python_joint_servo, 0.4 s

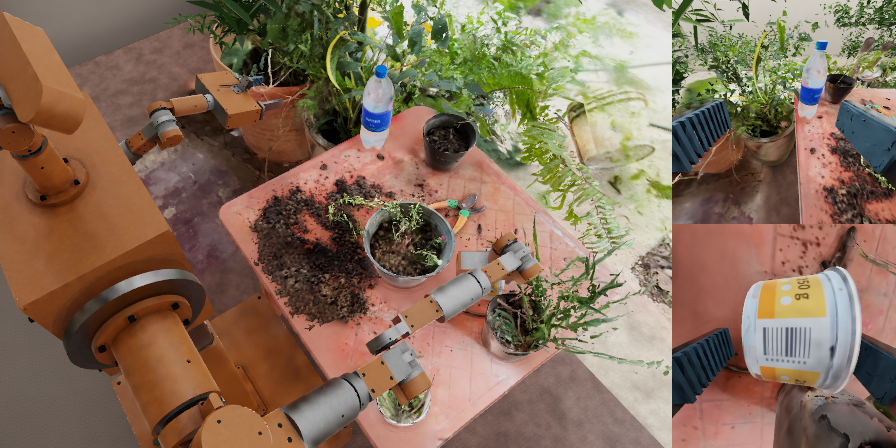R joints 148 -93 -78 -30 -7 74 -55, 678 -254 76, 25 7 -97, 76 -63 15, 85. L joints -70 -88 105 -138 22 50 -16, 473 399 282, 94 2 -34, 2 -100 -1, 88. Camera 67 -482 1189, 30 43 -85, 82 -57 0
right.servo_j([2.583, -1.630, -1.364, -0.529, -0.120, 1.285, -0.957])
right.gripper.move(0.085)
left.servo_j([-1.220, -1.532, 1.834, -2.410, 0.380, 0.870, -0.284])
left.gripper.move(0.088)

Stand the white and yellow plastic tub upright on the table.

right.gripper.move(0.067)
